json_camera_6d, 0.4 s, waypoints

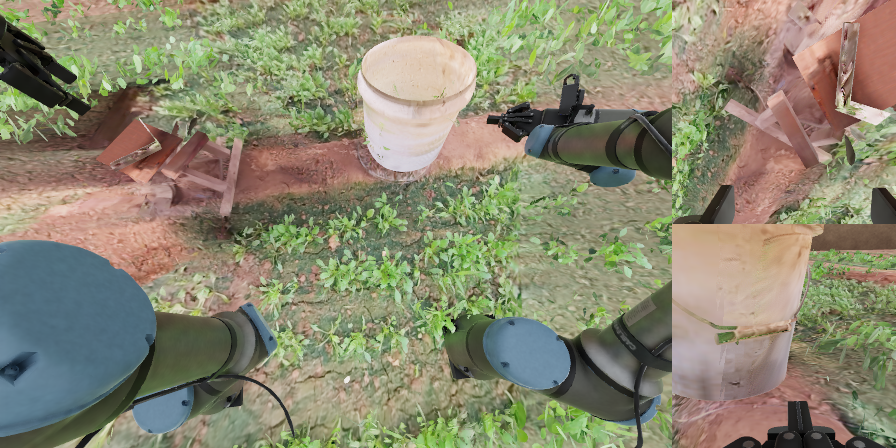R 440 -294 766, -88 -24 42, 39 -86 33, 0. L -454 -228 481, 22 24 94, -57 -75 33, 87. Camera 775, -3 -37 -93
{"right": {"position": [0.440, -0.294, 0.766], "rotation": [-0.282, -0.449, -0.848, 0.388, -0.861, 0.327], "gripper": 0.000}, "left": {"position": [-0.454, -0.228, 0.481], "rotation": [-0.791, 0.612, 0.032, -0.570, -0.754, 0.326], "gripper": 0.087}}

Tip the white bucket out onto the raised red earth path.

{"right": {"position": [0.441, -0.293, 0.767], "rotation": [-0.282, -0.449, -0.848, 0.388, -0.862, 0.327], "gripper": 0.000}, "left": {"position": [-0.403, -0.293, 0.508], "rotation": [-0.957, 0.279, 0.076, -0.250, -0.930, 0.269], "gripper": 0.088}}
